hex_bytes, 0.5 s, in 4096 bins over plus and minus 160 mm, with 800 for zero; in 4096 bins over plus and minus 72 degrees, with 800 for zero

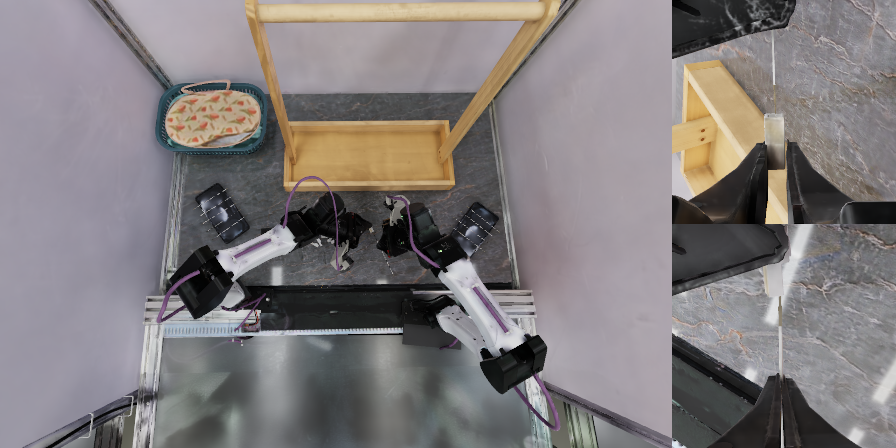R 132 868 131, -51 81 30, 84 40 36, 0. L 94 868 179, 84 51 -17, -54 81 -24, 8. Camera 1004, 0 98 21, 100 0 0

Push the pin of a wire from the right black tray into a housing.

7CB80080A7FE7EA7FEFFF7CD82B7E67F17F87EDFFF
